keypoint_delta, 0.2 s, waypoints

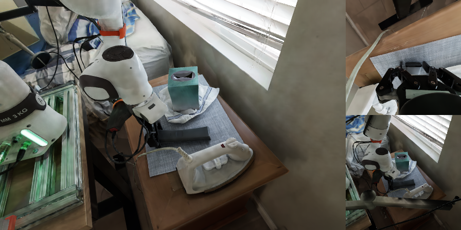R -125 529 373, 8 100 0, 2 0 100, 70. Camera 542, -10 74 67, 99 14 0

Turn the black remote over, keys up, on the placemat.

R498498500499500495499500504
